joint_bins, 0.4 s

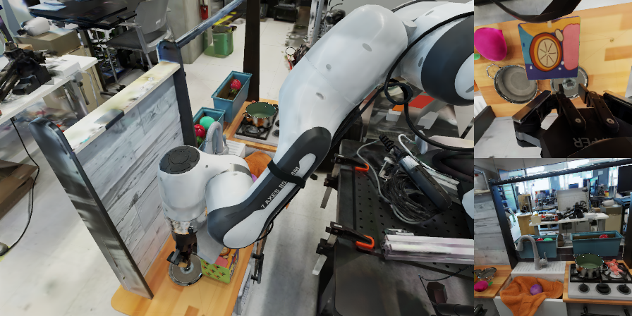R joints 19 67 5 -75 -12 145 36, 668 277 227, 5 -1 -100, 9 100 -1, 36. Camera 437 581 883, 25 -71 -66, -94 -34 1

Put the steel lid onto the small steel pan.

127 140 129 139 128 128 126 105
